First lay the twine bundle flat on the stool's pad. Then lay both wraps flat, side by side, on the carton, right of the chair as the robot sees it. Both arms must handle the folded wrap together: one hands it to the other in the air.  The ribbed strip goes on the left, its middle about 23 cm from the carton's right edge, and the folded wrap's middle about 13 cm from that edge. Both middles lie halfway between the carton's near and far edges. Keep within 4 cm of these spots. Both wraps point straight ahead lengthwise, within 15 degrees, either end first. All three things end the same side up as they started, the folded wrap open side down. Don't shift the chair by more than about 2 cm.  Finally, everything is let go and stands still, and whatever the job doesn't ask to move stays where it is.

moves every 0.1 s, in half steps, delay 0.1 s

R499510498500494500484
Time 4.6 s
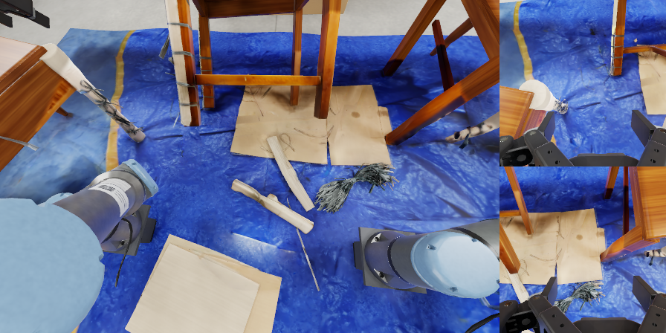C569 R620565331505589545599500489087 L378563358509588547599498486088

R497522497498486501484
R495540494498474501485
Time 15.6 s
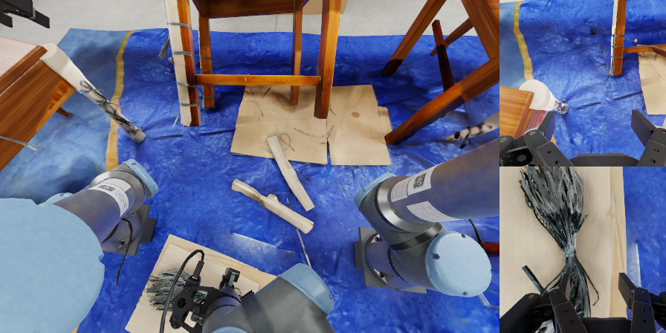C569 R475649222478597509538500593061 L378563358509588547599498486088

R590532608497530495527
R589534611497530495514
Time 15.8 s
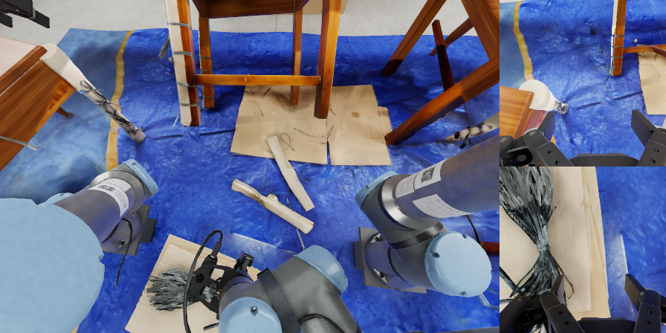C569 R484652232481598510546500589085 L378563358509588547599498486088

R590540613497530495500
R589540611496532495500
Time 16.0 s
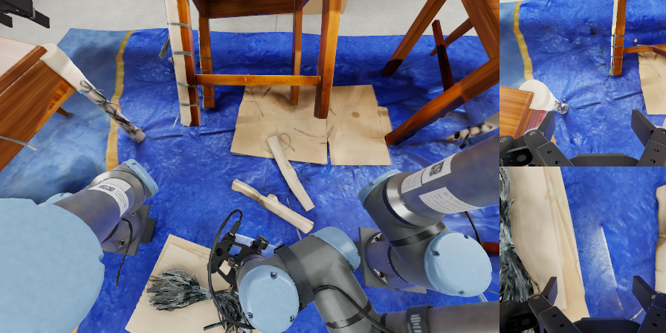C569 R492656242483598511554499584087 L378563358509588547599498486088

R591542610496532495500
R590542613496532495500
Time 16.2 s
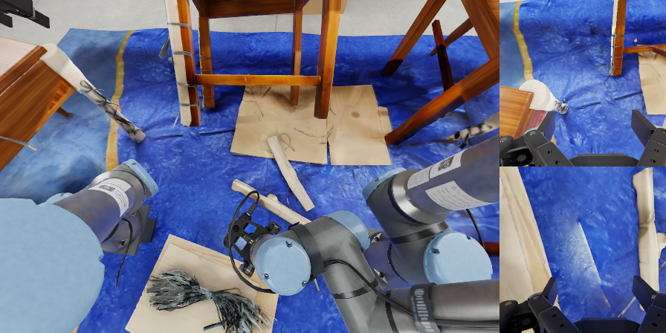C569 R500660252486598512562500578087 L378563358509588547599498486088

R590542613496530495500
R590542613496530495500
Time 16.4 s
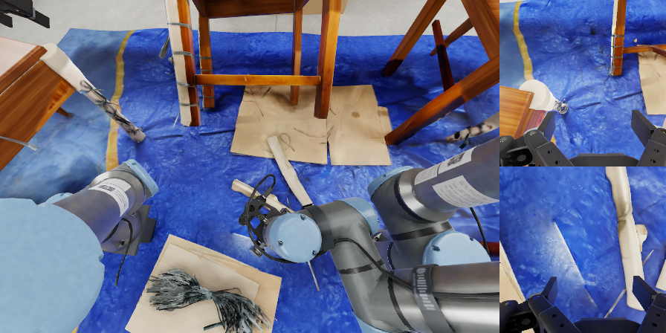C569 R508664263489599512570499572087 L378563358509588547599498486088

R591544610496530495500
R588544609496530495500
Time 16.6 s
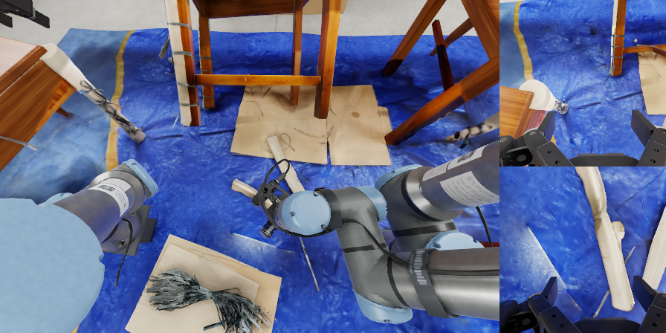C569 R516668273491599511576499565087 L378563358509588547599498486088

R582540601497528497500
R577538595497526497500
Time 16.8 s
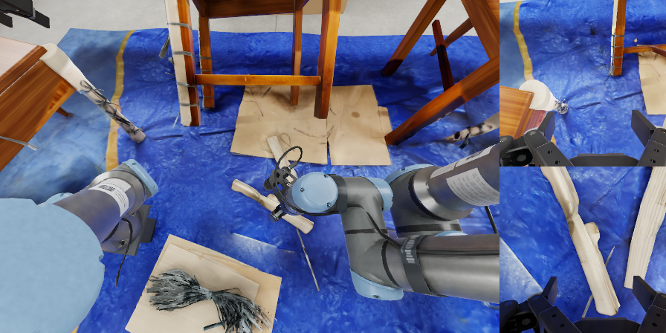C569 R524671282493599511582499558087 L378563358509588547599498486088

R566534582497522497500
R561530575495520498500
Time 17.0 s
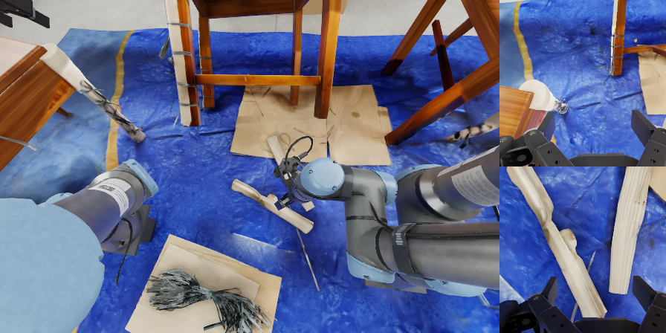C569 R530675290495599510586499551087 L378563358509588547599498486088

R548524561496516500500
R541520556497514499500
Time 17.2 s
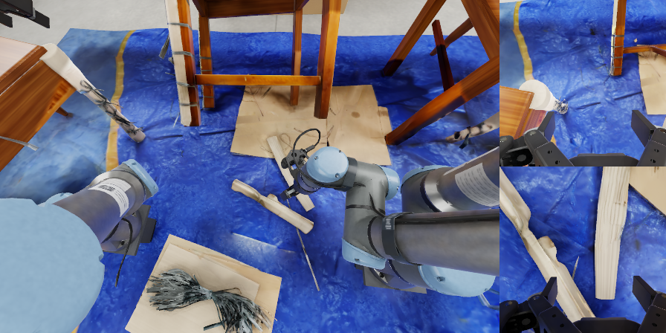C569 R536677296496600509588500547087 L378563358509588547599498486088

R530516541499512498500
R525512535500510500500
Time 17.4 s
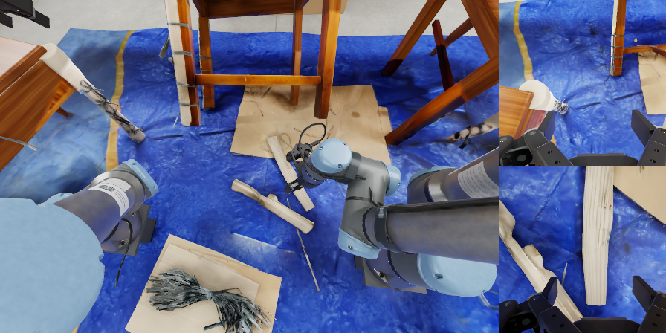C569 R539679300497600508590499543087 L378563358509588547599498486088

R511506519
R504502509
